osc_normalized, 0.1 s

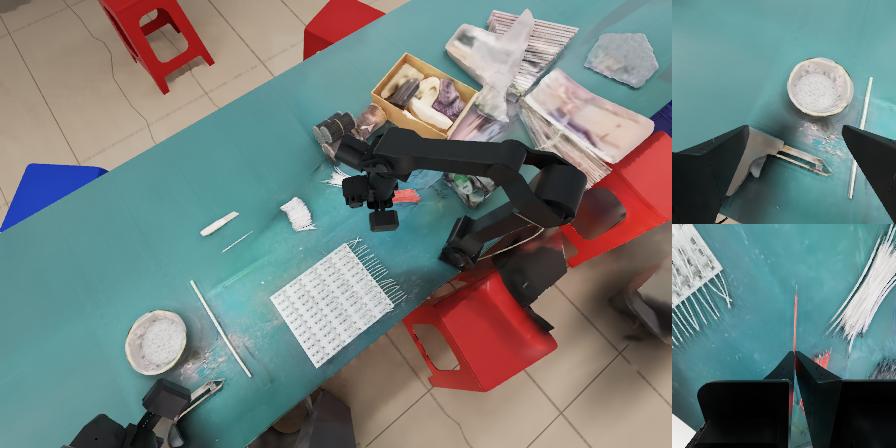R 235 -299 67, 1 0 -100, 62 -78 1, 0. L 361 314 162, 59 0 -81, 1 -100 1, 86. Camera 150 3 785, 18 -27 -95, -84 -55 -1

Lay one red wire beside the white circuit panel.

[0.067, 0.141, -0.005, -0.002, -0.015, 0.078, 1.00, 0.000, 0.000, 0.000, 0.000, 0.000, 0.000, -1.00]
